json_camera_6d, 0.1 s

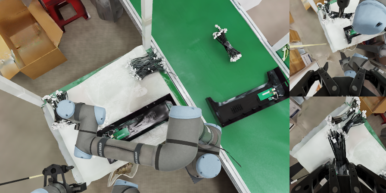R -326 119 1257, -1 22 97, 17 -96 22, 39. L -297 365 942, 0 22 98, 99 -16 4, 87. Camera 1421, 0 -23 -97
{"right": {"position": [-0.326, 0.119, 1.257], "rotation": [-0.986, -0.162, 0.032, 0.165, -0.961, 0.222], "gripper": 0.039}, "left": {"position": [-0.297, 0.365, 0.942], "rotation": [-0.166, -0.961, 0.219, 0.986, -0.162, 0.037], "gripper": 0.087}}

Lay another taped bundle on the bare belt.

{"right": {"position": [-0.225, 0.055, 1.269], "rotation": [-0.917, -0.390, 0.086, 0.399, -0.893, 0.208], "gripper": 0.000}, "left": {"position": [-0.297, 0.365, 0.943], "rotation": [-0.167, -0.961, 0.219, 0.986, -0.163, 0.037], "gripper": 0.088}}
